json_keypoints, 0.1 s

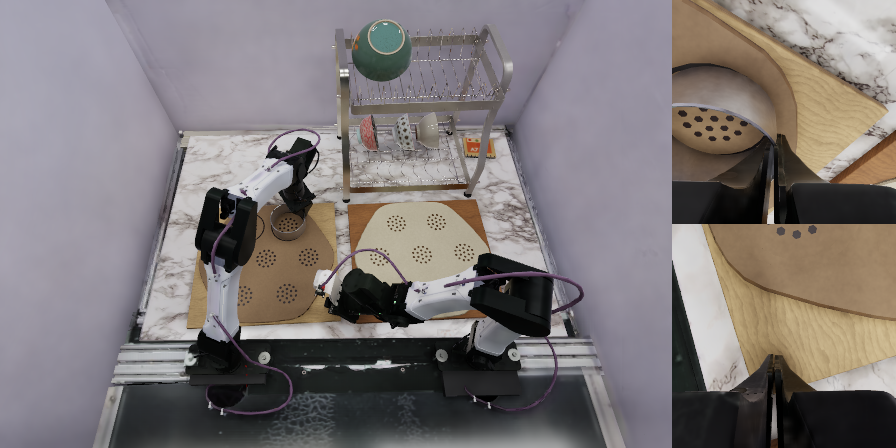R 118 51 31, 19 75 -64, 97 -25 0, 0. L 405 135 51, 23 5 -97, 54 -84 9, 5. Camera -165 40 972, 50 0 -87, -1 -100 0
{"right": {"points": [94.3, -38.7, 107.0, 107.9, 53.5, 30.7, 127.3, 48.5, 30.8]}, "left": {"points": [377.0, 129.1, 167.7, 411.5, 124.4, 52.2, 398.2, 145.2, 50.0]}}

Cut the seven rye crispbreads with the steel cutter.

{"right": {"points": [89.8, -49.6, 91.9, 101.1, 35.8, 7.7, 120.5, 30.8, 7.6]}, "left": {"points": [377.4, 134.3, 139.2, 398.7, 141.1, 20.9, 384.3, 155.1, 20.8]}}
